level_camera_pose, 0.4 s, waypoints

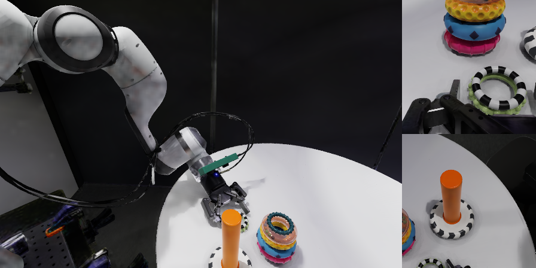R 105 520 409, 52 42 -74, -82 0 -57, 88. Camera 533, -1 47 88, 100 1 0
R526630352552542426418500443088

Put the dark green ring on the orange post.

R527611353
